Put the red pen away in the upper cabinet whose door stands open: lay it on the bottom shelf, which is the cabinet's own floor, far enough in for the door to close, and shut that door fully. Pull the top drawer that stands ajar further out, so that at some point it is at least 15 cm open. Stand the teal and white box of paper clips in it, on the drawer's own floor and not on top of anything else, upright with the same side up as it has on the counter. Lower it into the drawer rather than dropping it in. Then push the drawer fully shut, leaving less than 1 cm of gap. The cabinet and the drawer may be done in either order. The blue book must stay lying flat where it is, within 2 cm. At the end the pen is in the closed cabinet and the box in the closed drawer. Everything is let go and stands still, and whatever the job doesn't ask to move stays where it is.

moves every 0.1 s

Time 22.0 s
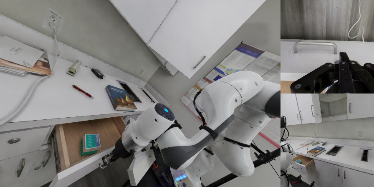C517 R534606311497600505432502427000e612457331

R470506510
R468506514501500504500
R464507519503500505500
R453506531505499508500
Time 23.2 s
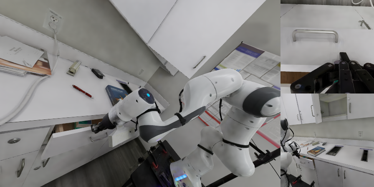C517 R506605338481596520432502427000e603465332

R464505513502499505500
R468505511501499504500
R470505511501499504500
R472504512501499503500
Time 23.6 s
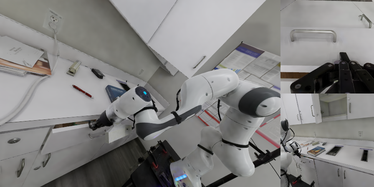C517 R502605340480596520431501427000e601467332

R472504511501499503500
R475504509501498503500
R478504507
R480504505
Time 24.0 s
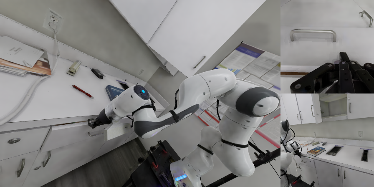C517 R500605342479596521431501427000e600468333

R481504503
R482504503
R482504503
R483504503
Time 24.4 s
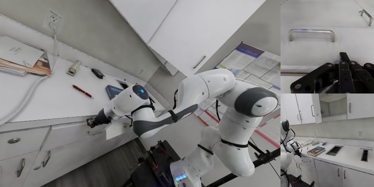C517 R499605342479595521432501427000e599468333

R487503502
R491502502
R495501501
R497499502
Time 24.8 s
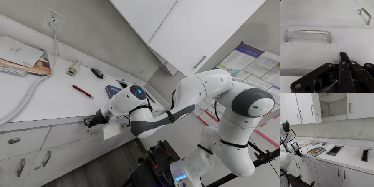C517 R497607342478595521433501426000e598470333

R497498503
R497497503
R498497503
R498497503
R498497503
R498497503
R498497503
R498497503
R502496500
R506495496
R514487488500499500500
R522479481499498500500
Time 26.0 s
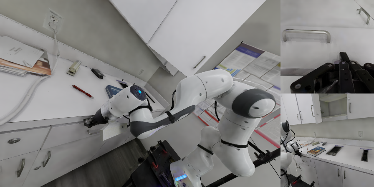C517 R496606341477595521433500426000e598470332

R524460481498494497514
R528443483497490495507
R529427487496486493511
R530418492496483491500
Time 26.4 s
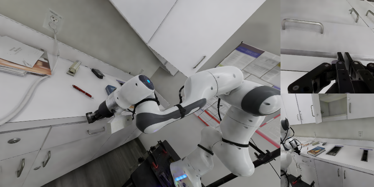C517 R494591338475596516442498419011e604463334

R522423502496480491513
R514432509497478492507
R497453522498476494513
R481471531499476495507
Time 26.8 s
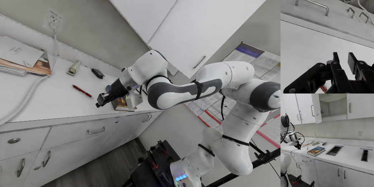C517 R491570345475597509461498408026e613457340

R469490536499477496511
R460504538499479496505
R453512536499480497509
R449515535499480498505
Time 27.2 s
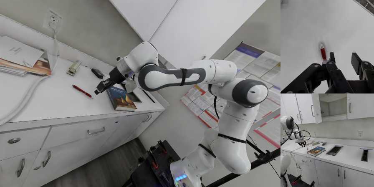C517 R479568362474596505481501402037e606463348

R451514529499482498508
R455511525498483498500
R466507513498487498500
R475503504497491498500
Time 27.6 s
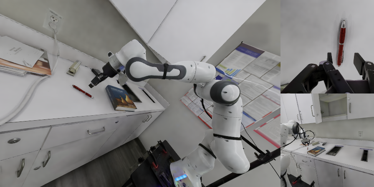C517 R466571374472596503497502400043e597475355

R487501494497494497500
R495499488497497497500
R501498485497498497500
R505498484497499497500
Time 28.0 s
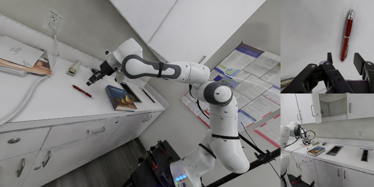C517 R462572376471596502499502400043e594480356

R507498484497499497500
R508498484497499496500
R507498487498499497500
R506498492
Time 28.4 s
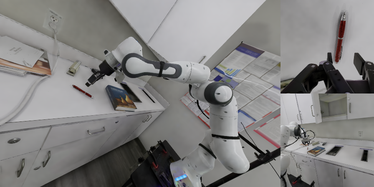C517 R462572372474596500501500400043e594480356

R505498497
R504498500
R504498501
R503498500
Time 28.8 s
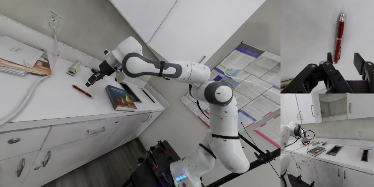C517 R463572372474597500501500400043e595479356

R503499499
R503500499
R503501499
R502501499
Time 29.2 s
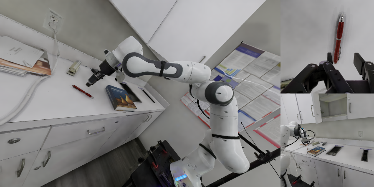C517 R463571372474597500501500400043e595479356

hold
hold
hold
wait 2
R500505501500502501500
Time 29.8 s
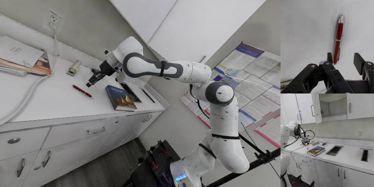C517 R464571371475597500501500400043e595479356

R501510501500503501500
R500522501500505501500
R498532501500506501500
R494536502501504501500
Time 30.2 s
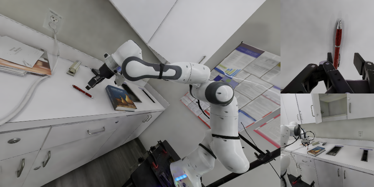C517 R466576371475597499497499400043e595479356

R490538502
R487531502
R487523503
R486516504
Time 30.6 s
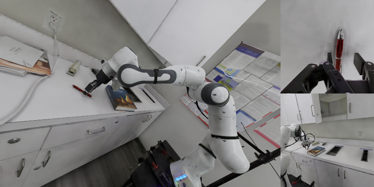C517 R466585370476597499496498400043e593482356

R486512504502501502500
R486508504502501502500
R486507504502500502500
R486506504502500502500
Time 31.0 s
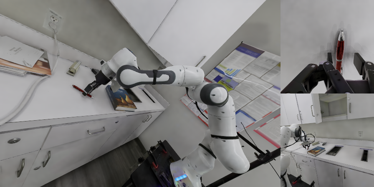C517 R466586370476597499495498400043e592483356

R487505504502500502500
R487505504502500502500
R487505504502500502500
R488505503
R491504502
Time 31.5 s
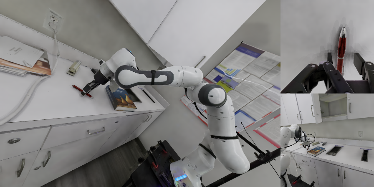C517 R463587371475597500495499400043e591485356

R494502502
R498500502
R500498502
R501498501
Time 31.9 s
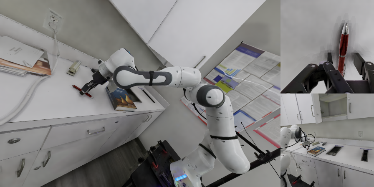C517 R462588372474597501496500400043e590487356

R502499500
R503499499
R503500499
R503500499
R503500499
R503500499
R503500499
R503500499500500499460
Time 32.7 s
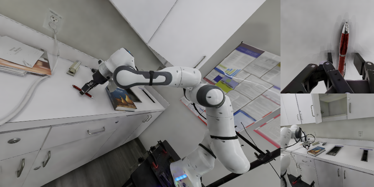C517 R462588372474597501495500400042e590487356

R503500499500500499460
R503499499500500499460
R502499499500500500470
R502499500500500500479
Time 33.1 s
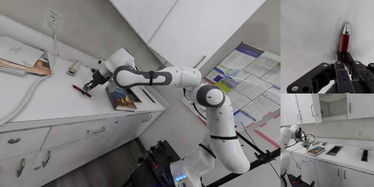C517 R462588372474597501495500400012e590487356

R502499500500500500488
R502499500500500500489
R502499500500500500489
hold
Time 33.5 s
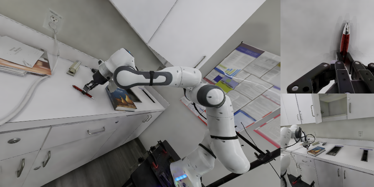C517 R462588371474597501495500400012e590486356

hold
hold
hold
R500493501
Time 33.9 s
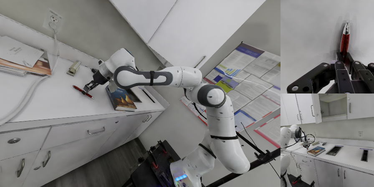C517 R463587371474597501495500400012e591486356

R500487502
R509473505501502501490
R517461508502503502490
R536454514503506503490
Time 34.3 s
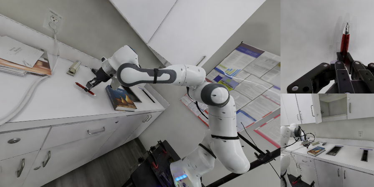C517 R464580373473596503493501400012e594480355

R551450520504508505490
R566455525505510506490
R576461527505510507490
R581468527506510507490
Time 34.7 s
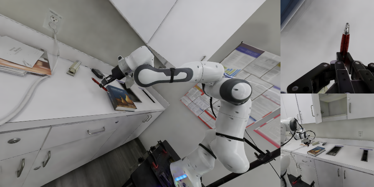C517 R478567382467594510483505402012e607464353

R583472527506510507490
R583475527506509508490
R581476527505509509490
R579477528505508509490
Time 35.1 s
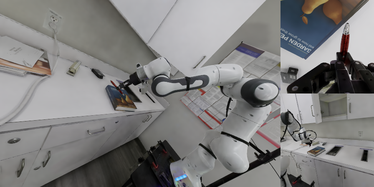C517 R501560392461590520472509404012e625451349

R576477529505507509490
R574477531506506509490
R571477532506505509490
R569478534506504508490
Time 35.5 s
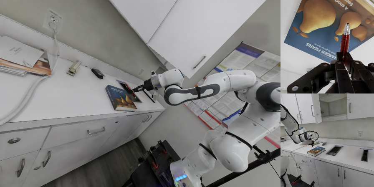C517 R524554403455585528464512407012e641444345

R567478535506504508490
R565477538507502508490
R564477541508500507490
R562476544509499506490
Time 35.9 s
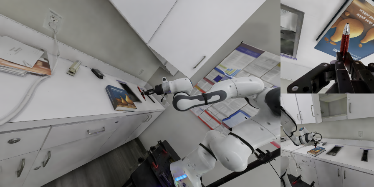C517 R545550415451579535458514410012e655442342

R559476545509498505490
R555475546510496504490
R552474547510495503490
R549473551511493501490
